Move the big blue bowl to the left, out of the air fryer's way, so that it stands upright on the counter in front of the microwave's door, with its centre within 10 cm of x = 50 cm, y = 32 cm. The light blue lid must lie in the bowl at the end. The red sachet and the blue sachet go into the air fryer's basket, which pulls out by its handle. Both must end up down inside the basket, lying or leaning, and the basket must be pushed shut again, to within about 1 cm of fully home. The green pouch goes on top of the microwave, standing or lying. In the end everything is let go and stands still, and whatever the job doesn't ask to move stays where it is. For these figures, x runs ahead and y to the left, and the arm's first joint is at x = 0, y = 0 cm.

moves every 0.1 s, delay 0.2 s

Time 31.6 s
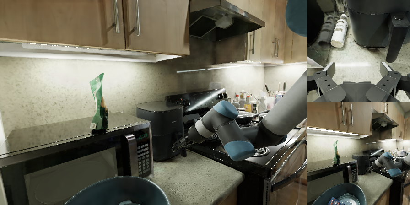C508 R531582423451569553578508562085

R530509532507500498500
R516505517504500499500
R508503509
R503502505
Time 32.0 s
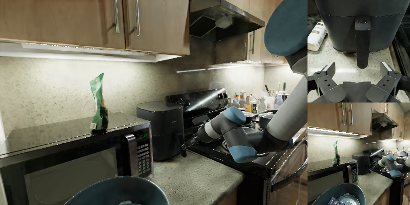C508 R542585434452565560579501562085

R501501503
hold
hold
hold
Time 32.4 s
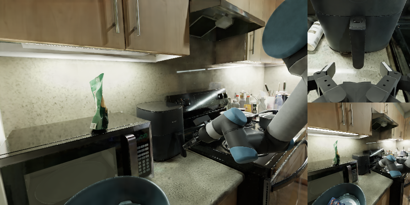C508 R543585435452564560579500562085

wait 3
R497504502499500500500
R495509505498500499500
R492513508
R491516511497500498500
R490518512497500498500
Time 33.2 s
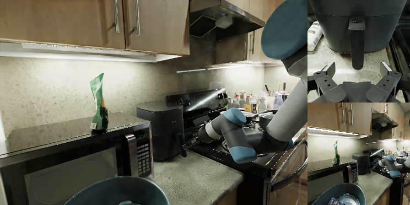C508 R543586436453565560579500562085

R489519512497500498500
R491516510498500498500
R491516510498500498500
R491516510497500498500
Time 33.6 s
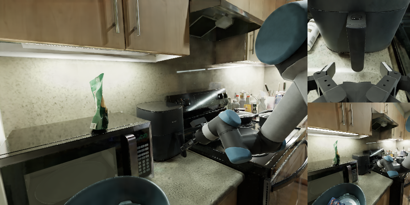C508 R540590439454566559579500562085

R490517510497500498500
R489518511497500498500
R489519512497500498500
R489520512497500498500
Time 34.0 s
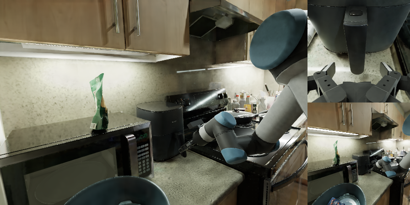C508 R538594442455568557579500562085

R491516510498500498500
R493512506
R496507503
R497504501499500499460
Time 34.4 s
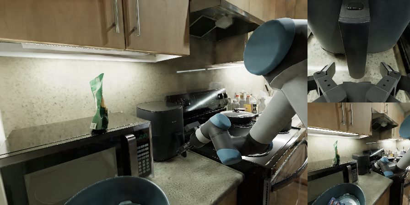C508 R536598445456570556579500562085

R498503500499500500460
R499502500499500500460
hold
R499501499500500500460
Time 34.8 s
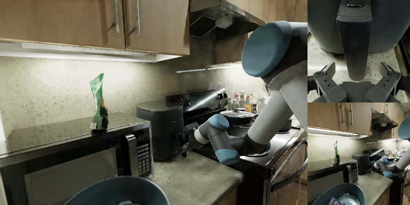C508 R536599445456571556579500562075

R499500499500500500460
R500500499500500500460
R500500500500500500460
R501500500500500500461
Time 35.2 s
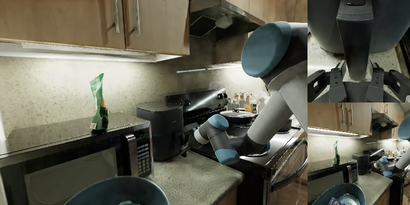C508 R535599445456571555579500562039

R501500500500500500470
R501500500500500500470
R501500500500500500470
hold
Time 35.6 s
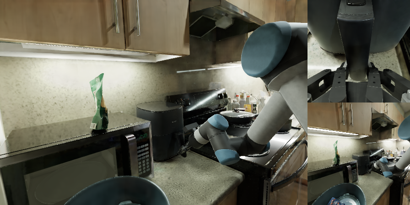C508 R535599445456571555579500562030

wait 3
R501497499
R501495499
R505495494
R508495490
R512496486
R514496484
R515495483
R516495482
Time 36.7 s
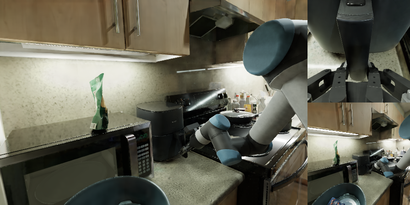C508 R537599442456571555579501562030

R516495482
R515495484
R515495484
R515495484
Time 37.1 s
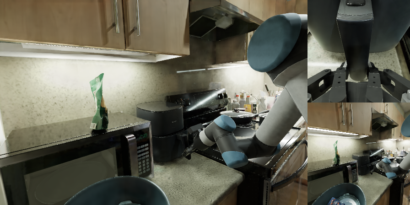C508 R541599438456571555579501562030

R516495483
R516495482
R516495482
R516495482
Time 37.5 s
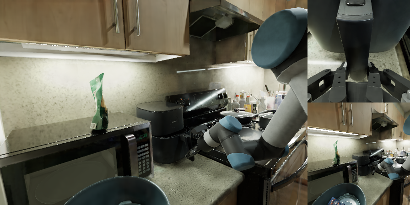C508 R544599433456571555579501562030

R516496482
R515496484
R515496483
R515496483
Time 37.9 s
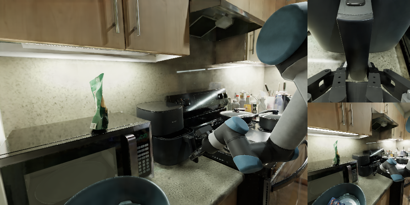C508 R548599429456571555579501562030

R515496483
R516496482
R516496482
R516496482
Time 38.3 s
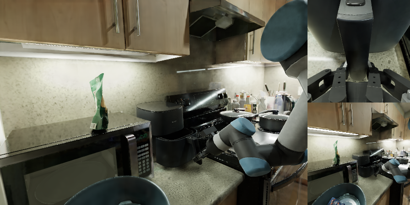C508 R551599425456571555579501562030

R516496482
R515496483
R513500485502500501490
R512504486504500502490
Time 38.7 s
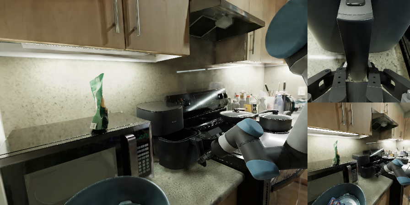C508 R555599420456571555579501562030

R511508487505500503490
R511512488506500504490
R511514488506500504490
R511516488506500504490
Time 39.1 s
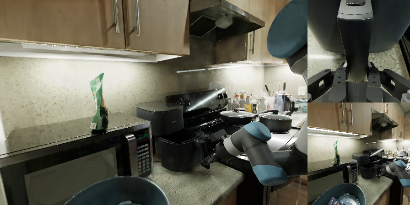C508 R558600416455569557579501562030

R511516488505500504490
R509512491504500503490
R506508494503500502490
R504504497502500501529
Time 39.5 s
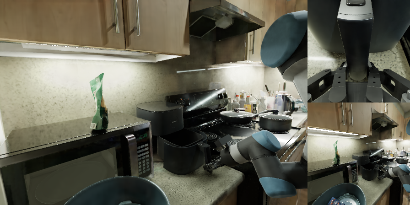C508 R560604414453565560578501562030

R502502498501500500529
R502501499500500500529
R502501499500500500529
R501501500500500500527
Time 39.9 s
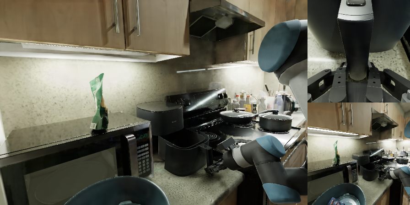C508 R561605413452563561578500562032

R501500500500500500513
hold
hold
hold
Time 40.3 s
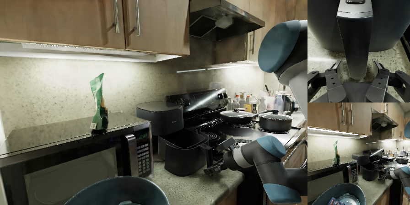C508 R561605413452564560578500562059

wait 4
R508483490
R516466480
R516451469497502500526
R512441461495504499526
R493441456489507498526
R475444454483511497526
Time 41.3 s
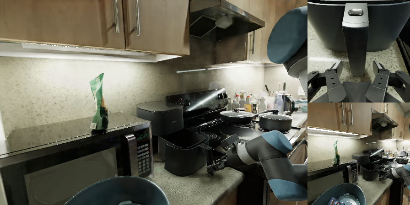C508 R564597408452564560579501561059

R460448453479513497516
R450451453476515497500
R445451453475516496500
R443451453475516496500
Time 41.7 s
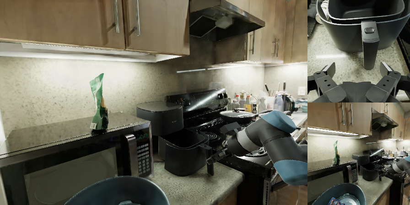C508 R558584397459573554584508554085

R442450453475516496500
R441450453475516496500
R441450453475516496500
R455461464481512497500
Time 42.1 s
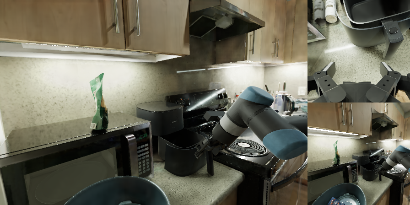C508 R544573387467585541591516539084

R455461464481512497500
R454460463481512496500
R449457460478514496500
R459465468483511497500
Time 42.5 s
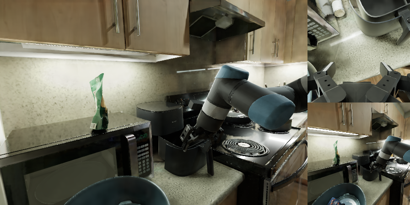C508 R532563377473592529595519526084

R471475477488508498500
R483486487493505499500
R491493494497502499500
R495497498
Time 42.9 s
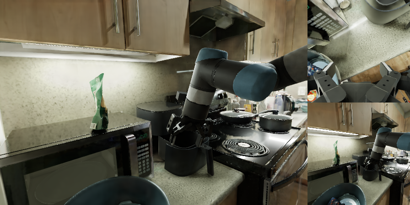C508 R523555370477596518597520514084

R498499499
hold
hold
R501501501
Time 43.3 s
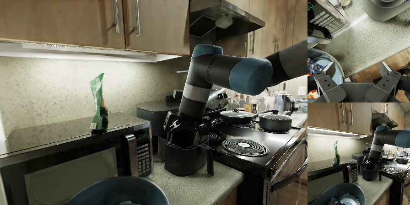C508 R522554369478596517597520513084

R501501501
R501501501
R501502501
hold
hold
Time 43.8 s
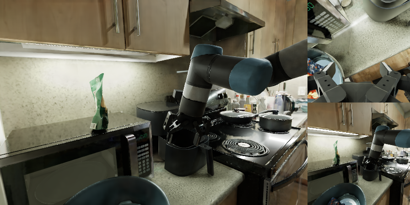C508 R522554369478596517597520514084

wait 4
R493501497
R474505488498501500500
R447511473495502501500
R416519454493504501500
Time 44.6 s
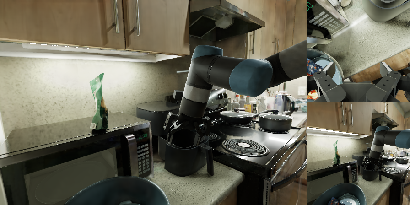C508 R521555369478596517597520514084

R391528431492505500500
R408524440494504500500
R399530423493504499500
R398535408493504499500
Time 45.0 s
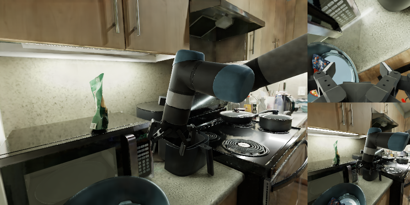C508 R501560358478597512597521509084

R419528424495503499500
R420531414495503499500
R430530415496503499500
R443526426497503499500
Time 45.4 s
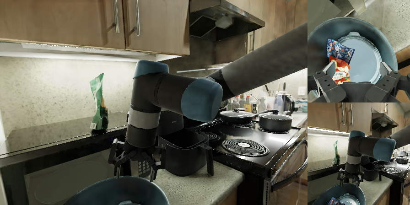C508 R479568340480598507598520505084

R459519445498502499500
R475511465
R486505481
R492501490
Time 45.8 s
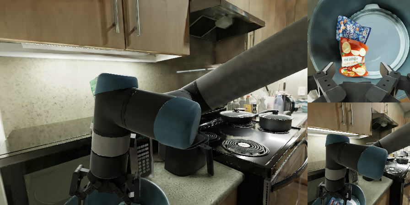C508 R467574323481598505598519502084

R495499495
R497499498
R498499499
hold
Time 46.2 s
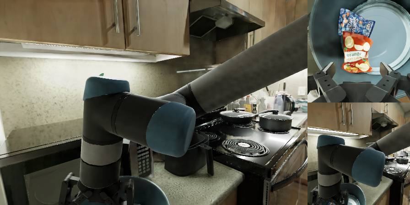C508 R465575321481598505598519502084

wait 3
R500506501
R499511502
R498517502
R498522502500500501500
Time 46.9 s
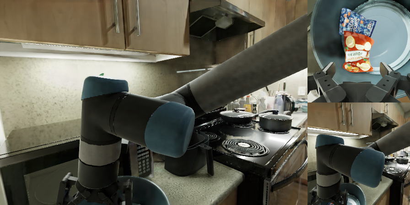C508 R464575321481598505598519502084

R498524502
R498526503
R498526503499500501500
R498526503
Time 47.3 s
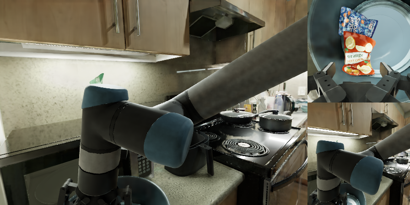C508 R464579322480598505598520502084

R498527503
R498527502
R498527502
R498527502
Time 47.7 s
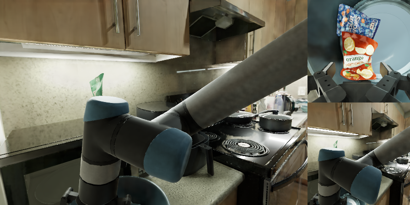C508 R463585322479598505598521502084

R497526502
R497526502
R497526502500500500500
R497526501
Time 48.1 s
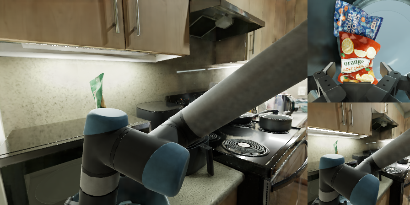C508 R461591323479598505598521502084

R498521501
R500515500
R501510500
R502506499
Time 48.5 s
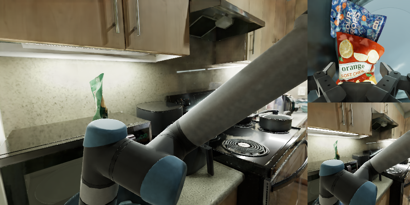C508 R460596323479598505598521502084

R502504499
R502503499
R502502499500500500460
R501501499500500500460
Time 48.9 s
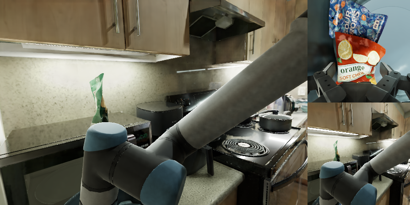C508 R460597323479598505598521502084

R501501500500500500460
hold
R500499500500500500460
R499499500500500500460
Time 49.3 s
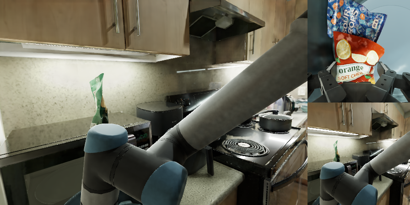C508 R461598323479598505598521502061

R500499500500500500460
R500499500500500500460
R500499500500500500460
hold
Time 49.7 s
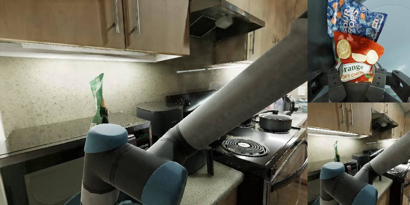C508 R461598323479598505598521502052

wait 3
R503477500
R506455500
R516438505501496500490
R526428512503493499490
R540430522505488498490
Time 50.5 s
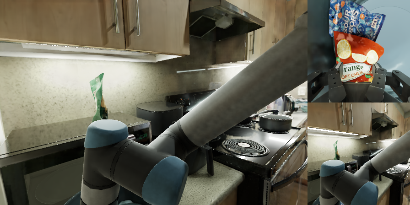C508 R462592323479598505598521502052

R550434530507484497490
R558440536509482497490
R547456529507485497490
R550459531507484497490
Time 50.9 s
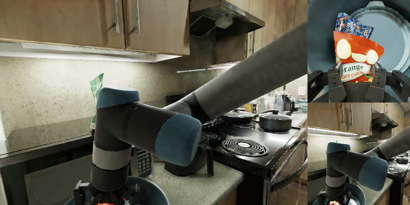C508 R472575328480598507597519514052

R552460532508483497490
R557456536509482496490
R562453539509480496490
R565451540510479496490
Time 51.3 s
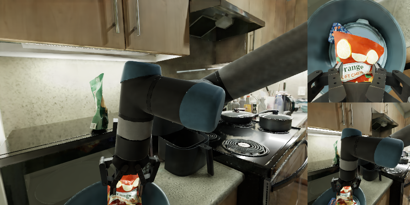C508 R484565335482598510595515528051

R551463531507484497490
R552462531508484496490
R553461532508483496490
R558457536509481496490
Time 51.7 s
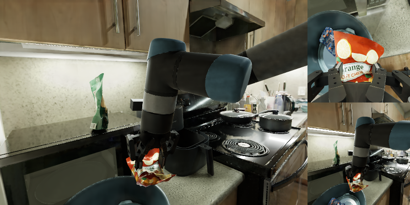C508 R498554344483597514589509544051

R562454539509480496490
R549464531507484497490
R535475521505489498490
R520486512503494498490
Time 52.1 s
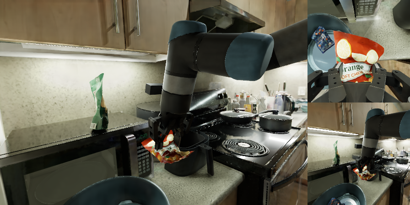C508 R511544352484597519582503557051

R510493506502497499490
R505497503
R503498502
R501499502
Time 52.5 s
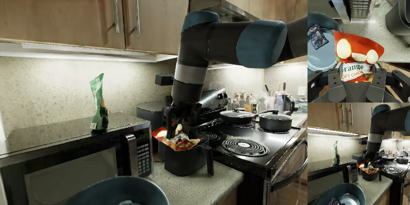C508 R516541355484597520579500562051

hold
hold
hold
hold
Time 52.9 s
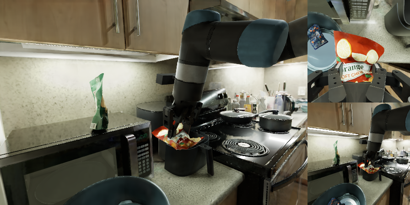C508 R517541355484597521579500562051

R499502511
R498507541
R501515586
R510526635
R511524620
R527535648
R524528612
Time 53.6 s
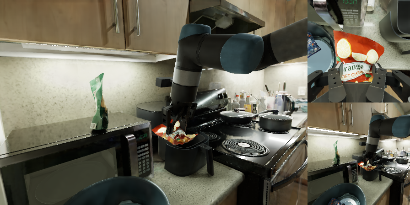C508 R517545377484597520579500562051

R541539635
R534531603
R550541619
R540532589
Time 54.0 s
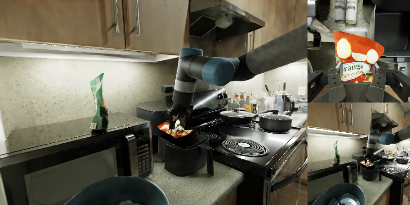C508 R525553407484597520579500562051

R549537593
R544532578
R534524558
R522516538
